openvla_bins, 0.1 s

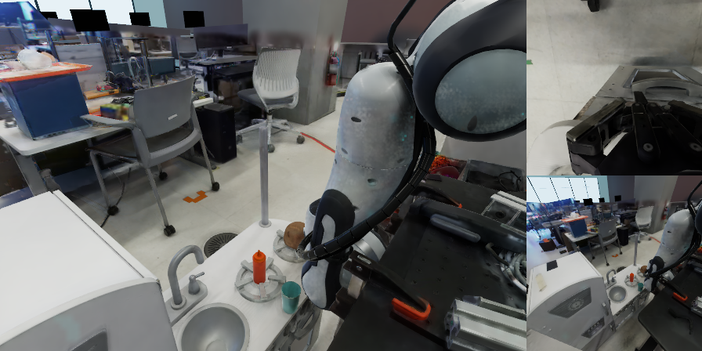R 166 329 777, 11 78 61, -62 54 -57, 0. Camera 631, 0 -87 -49

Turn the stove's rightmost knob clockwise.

129 127 129 128 128 128 0
